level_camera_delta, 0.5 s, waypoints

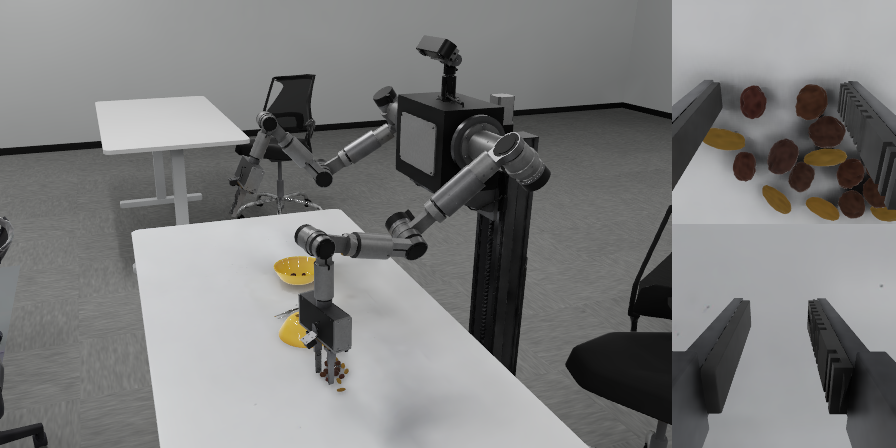R -332 716 2078, -40 91 -14, -33 0 94, 24. L -26 851 1337, 0 100 -1, -52 0 85, 49. Camera 869, 0 34 94, 100 0 0

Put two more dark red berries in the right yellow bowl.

R500500500500500500501 L500504500500500501471
